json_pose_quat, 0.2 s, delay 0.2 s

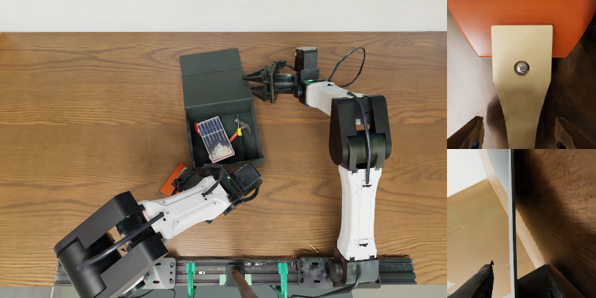R 536 -43 44, 20 93 -30, -45 -18 -88, 37. L 184 84 19, 16 26 -95, 83 -56 -1, 45. Camera 64 34 789, 33 0 -94, 0 -100 0
{"right": {"position": [0.536, -0.043, 0.044], "rotation": [0.590, -0.766, 0.248, 0.058], "gripper": 0.037}, "left": {"position": [0.184, 0.084, 0.019], "rotation": [0.077, -0.873, -0.463, -0.131], "gripper": 0.045}}

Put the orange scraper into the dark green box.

{"right": {"position": [0.536, -0.043, 0.043], "rotation": [0.591, -0.766, 0.247, 0.058], "gripper": 0.036}, "left": {"position": [0.184, 0.085, 0.019], "rotation": [0.076, -0.873, -0.463, -0.134], "gripper": 0.000}}
